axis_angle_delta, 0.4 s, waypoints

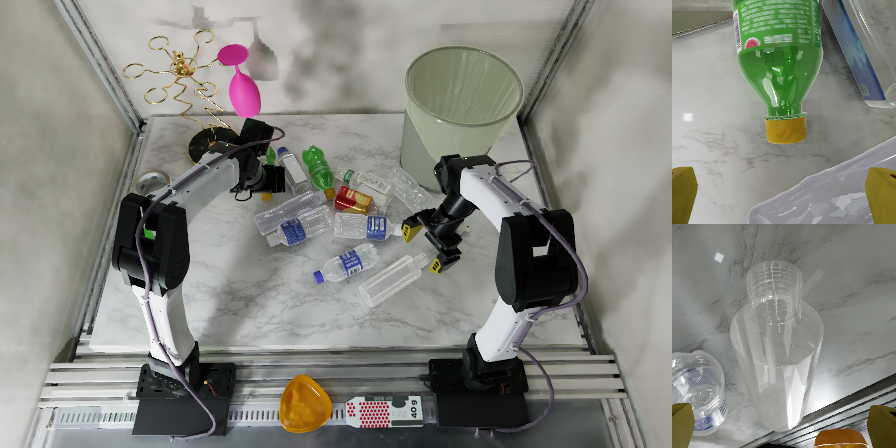R 251 -202 96, -24 35 -90, -84 -54 1, 80. L 442 171 102, 42 0 -91, 2 -100 0, 74. Camera -164 -10 951, 50 0 -87, -1 -100 -1

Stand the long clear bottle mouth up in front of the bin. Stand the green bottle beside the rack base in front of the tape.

right position: -0.9 1.6 -6.1; rotation: 0.02 -0.82 -0.58 0.6; gripper: 8.9
left position: 1.4 0.1 -6.2; rotation: 0.01 0.00 1.00 5.8; gripper: 5.8
